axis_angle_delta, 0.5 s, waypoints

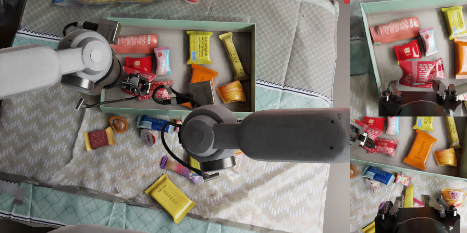R 336 -49 84, 17 6 -98, 32 -95 0, 37. L 431 111 40, 11 -21 -97, -11 -97 20, 68. Camera 120 -30 1170, 22 3 -97, 14 -99 0

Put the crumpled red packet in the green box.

right position: -0.8 0.3 -1.2; rotation: 0.03 0.07 -1.00 5.4; gripper: 3.6
left position: 0.0 -0.1 -1.6; rotation: -0.69 0.61 0.40 0.1; gripper: 6.6
